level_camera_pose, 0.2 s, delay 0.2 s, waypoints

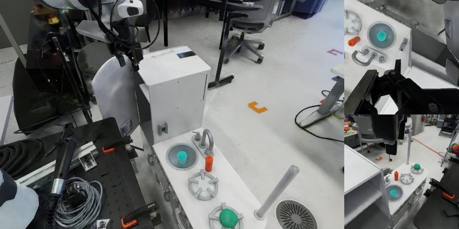R -149 378 630, 11 99 1, -79 8 61, 66. Camera 865, 0 70 72, 100 0 0
R463594408511599501421508561066

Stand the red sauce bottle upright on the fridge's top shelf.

R475602405519598493431518570066
